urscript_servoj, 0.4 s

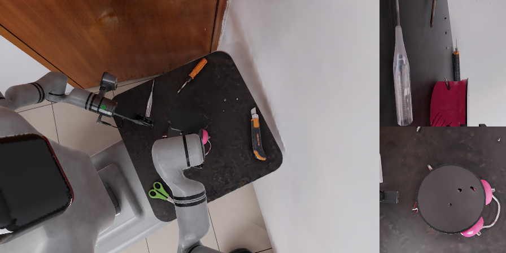R joints 58 113 -121 -85 -131 -102 202, 271 -55 125, 0 -1 -100, 70 -71 0, 66. L joints 15 -121 95 41 57 72 -127, 245 100 73, 63 -74 -24, 16 -18 97, 17. Camera 266 -95 922, 9 16 -98, 86 -51 -1
servoj([1.0171, 1.9677, -2.1040, -1.4886, -2.2855, -1.7760, 3.5327]) # right
rq_move(0) # right
servoj([0.2688, -2.1042, 1.6517, 0.7151, 1.0017, 1.2529, -2.2126]) # left
rq_move(187) # left

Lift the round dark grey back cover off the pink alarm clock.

servoj([1.0191, 1.9646, -2.1075, -1.4887, -2.2815, -1.7732, 3.5355]) # right
servoj([0.2511, -2.1134, 1.6481, 0.6977, 0.9995, 1.2462, -2.2052]) # left
rq_move(191) # left
